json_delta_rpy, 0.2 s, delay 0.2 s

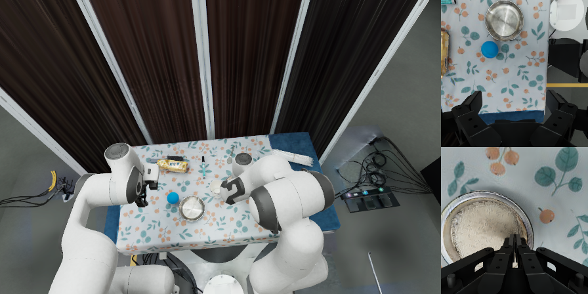R 417 -153 51, 0 0 -100, -96 -29 0, 1. L 328 247 311, 1 0 -100, -100 1 -1, 85. Camera -91 -40 1254, 55 -2 -84, -8 -100 -2

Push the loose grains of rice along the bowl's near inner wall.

{"right": {"position": {"x": -0.4, "y": 0.4, "z": 0.5}, "grip": 0.01}}
